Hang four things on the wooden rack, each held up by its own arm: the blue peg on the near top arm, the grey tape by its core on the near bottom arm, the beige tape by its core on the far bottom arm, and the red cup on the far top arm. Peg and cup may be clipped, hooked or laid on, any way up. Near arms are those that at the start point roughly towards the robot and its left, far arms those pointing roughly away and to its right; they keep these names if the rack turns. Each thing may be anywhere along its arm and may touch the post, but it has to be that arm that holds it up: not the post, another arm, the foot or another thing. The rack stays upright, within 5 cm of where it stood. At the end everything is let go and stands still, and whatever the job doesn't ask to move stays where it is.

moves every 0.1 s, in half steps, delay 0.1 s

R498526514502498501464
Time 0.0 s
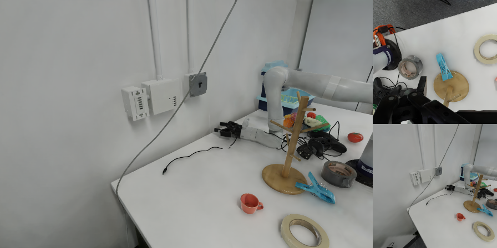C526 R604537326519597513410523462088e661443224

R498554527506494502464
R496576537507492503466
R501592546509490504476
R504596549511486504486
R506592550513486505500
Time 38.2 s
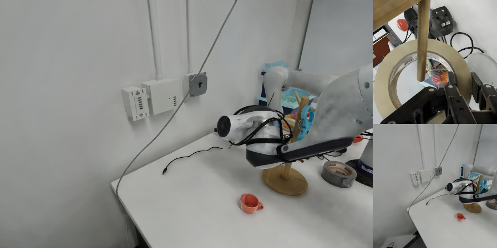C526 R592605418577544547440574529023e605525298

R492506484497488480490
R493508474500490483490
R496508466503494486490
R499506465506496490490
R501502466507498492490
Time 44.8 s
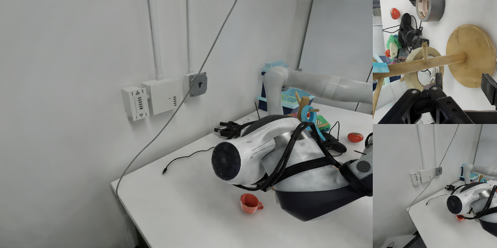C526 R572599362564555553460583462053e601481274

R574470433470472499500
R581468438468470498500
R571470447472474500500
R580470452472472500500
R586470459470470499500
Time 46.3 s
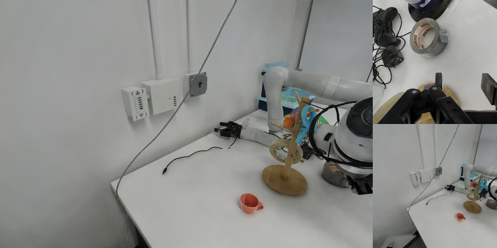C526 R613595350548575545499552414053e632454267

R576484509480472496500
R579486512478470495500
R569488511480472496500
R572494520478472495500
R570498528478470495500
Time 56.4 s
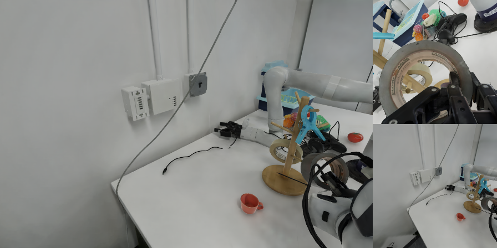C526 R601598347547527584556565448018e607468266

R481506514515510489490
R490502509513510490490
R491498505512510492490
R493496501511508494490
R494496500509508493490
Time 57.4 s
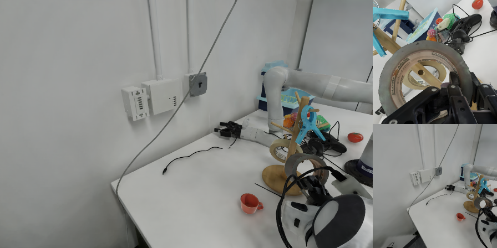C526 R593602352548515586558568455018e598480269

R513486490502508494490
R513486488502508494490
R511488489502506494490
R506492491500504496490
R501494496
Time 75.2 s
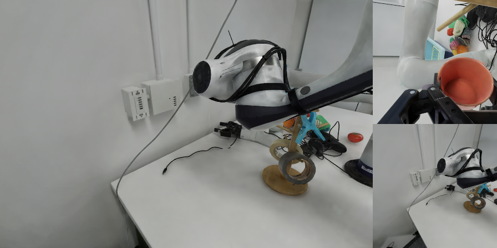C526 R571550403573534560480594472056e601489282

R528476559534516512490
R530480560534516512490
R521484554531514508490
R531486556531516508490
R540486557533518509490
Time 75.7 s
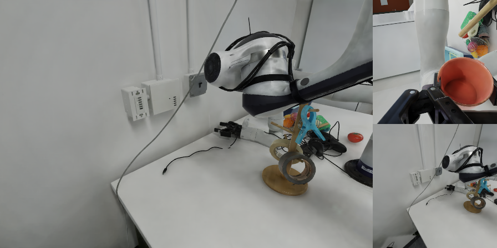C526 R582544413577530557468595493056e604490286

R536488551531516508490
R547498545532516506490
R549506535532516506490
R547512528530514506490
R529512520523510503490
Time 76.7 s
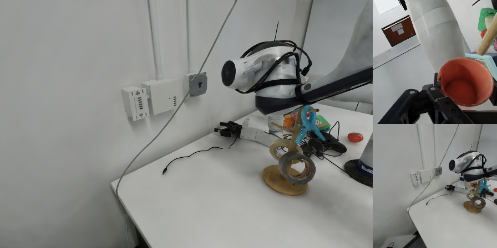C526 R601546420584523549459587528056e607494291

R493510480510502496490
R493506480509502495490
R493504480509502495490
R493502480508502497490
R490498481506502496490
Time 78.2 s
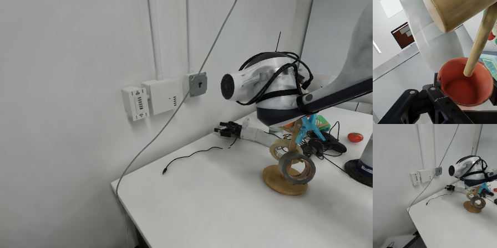C526 R601549416585518549461584537056e605494289

R503502503
R503504503
R501504503
R501504503
hold
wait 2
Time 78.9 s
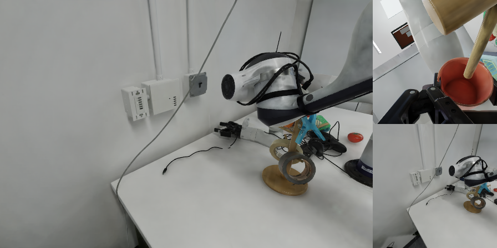C526 R602549416586518548461585537056e605494289

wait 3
R494500493499502502490
R491504485499504502490
R488508476499506504490
R488514471497508503490
R487516467499508504490
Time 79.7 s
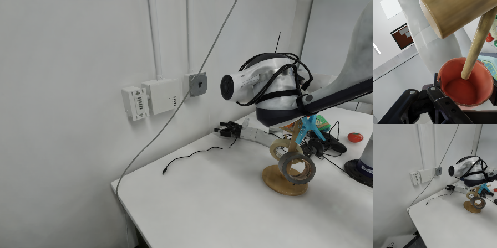C526 R601550415586519548461585536056e605494289

R489518468499508504490
R492516473499508504490
R493516474500508504490
R493518474500508504490
R494516476500506504490
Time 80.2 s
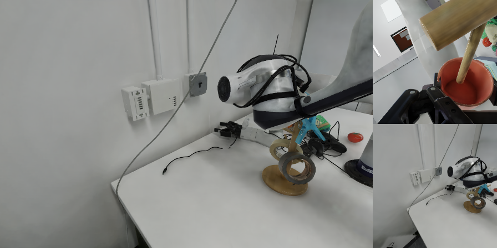C526 R599552411586520546461585535056e604494289

R493518475501506503490
R493518474503506503490
R495520474503506503490
R497520475503506503490
R500518478503506503490
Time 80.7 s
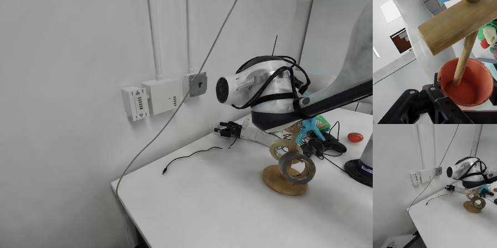C526 R598553410586521546461585535056e604494288

R501516481503506503490
R503514482503506503490
R502512484503506503490
R502510486
R501504492
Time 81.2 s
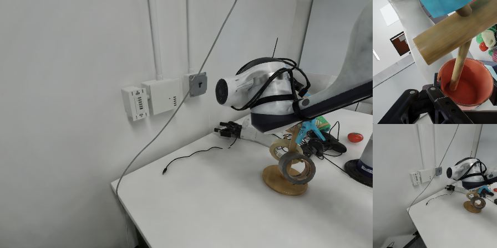C526 R597554408587522544460585536056e603494288

hold
hold
R503498503
hold
hold
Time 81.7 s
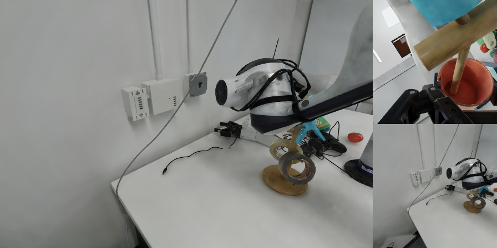C526 R598554407587521544461584537056e603494287

R497502503
R497502503
R497502503
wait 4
R499500504500500500525
R499500504500500500525
R499500504500500500525
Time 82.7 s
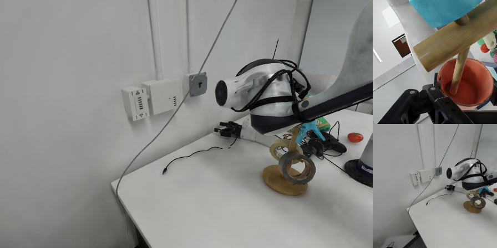C526 R598555407587521544461584537059e603494287

R497500503500498500518
R497500503500498500508
hold
hold
hold
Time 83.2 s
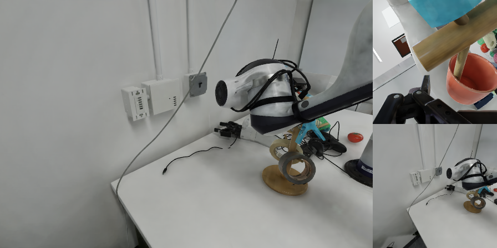C526 R598555407587521544461584537080e603494287

hold
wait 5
R475488488
R450480475
R428472465
R415458453
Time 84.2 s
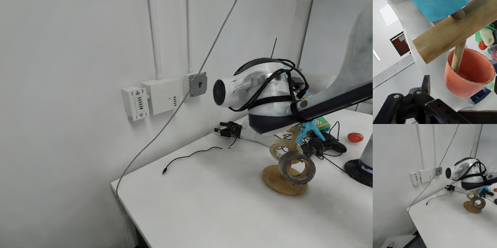C526 R594553406586521546460584537080e602494286

R411450447
R423446450496506500500
R435446457496508500500
R457454468495508502500
R475464477495508502500
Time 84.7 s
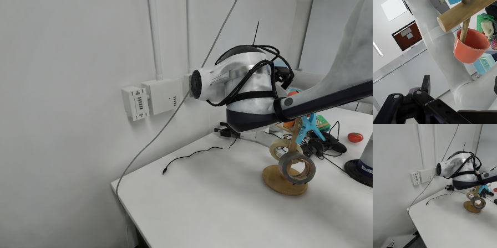C526 R578542399586519547461584537080e597497282

R491482485495508502500
R501496487495508502500
R504504489495508502500
R506508490495506502500
R506508490495506502500
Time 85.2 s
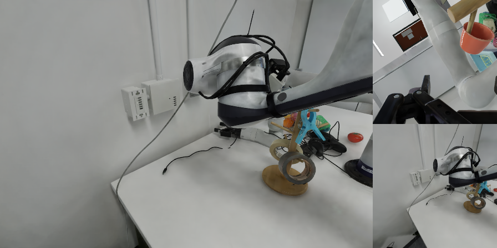C526 R575538398586519547461584538080e596499282

R508506490495506502500
R506506491495506502500
R504504495
R503504499
hold
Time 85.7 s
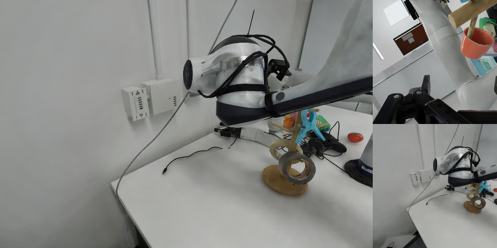C526 R576539397587521544461585537080e596499282

hold
hold
hold
hold
hold
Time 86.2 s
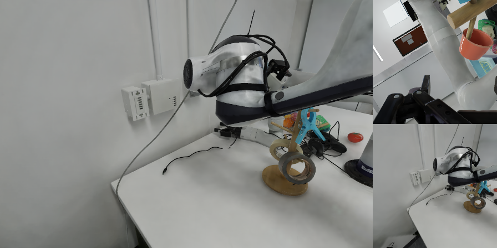C526 R576539397587521544461585537080e596500283

hold
hold
hold
hold
hold
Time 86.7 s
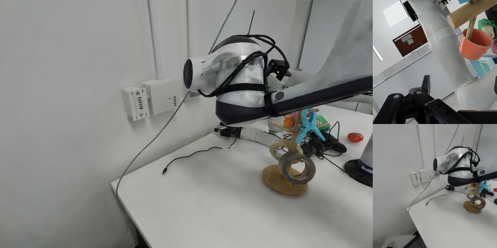C526 R576539397587521544461585537080e596500283

hold
hold
hold
hold
hold
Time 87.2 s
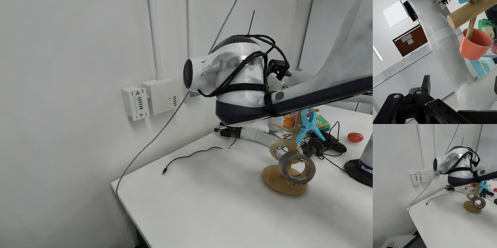C526 R576539397587521544461585537080e596500283

done
